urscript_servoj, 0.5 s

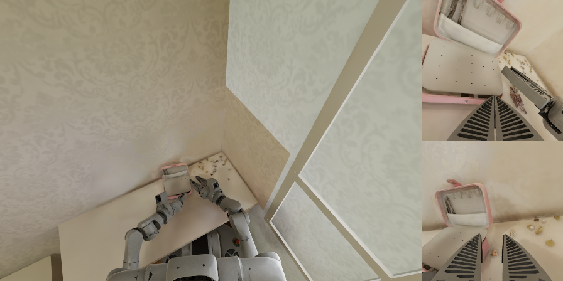R joints -83 -6 -8 -116 11 -36 22, 564 11 46, 74 59 -32, 53 -81 -25, 39. L joints 92 12 -3 -137 -74 58 33, 470 69 44, 70 -44 -57, -4 -82 58, 0. Camera -80 -51 1214, 63 -4 -78, -8 -100 -1
servoj([-1.4506, -0.1064, -0.1478, -2.0293, 0.1872, -0.6260, 0.3897]) # right
rq_move(173) # right
servoj([1.6134, 0.2121, -0.0535, -2.3876, -1.2938, 1.0041, 0.5766]) # left
rq_move(255) # left

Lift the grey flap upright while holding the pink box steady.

servoj([-1.4537, -0.1013, -0.1588, -1.9989, 0.1801, -0.5981, 0.3859]) # right
rq_move(174) # right
servoj([1.6229, 0.2230, -0.0431, -2.3724, -1.2606, 0.9828, 0.5460]) # left
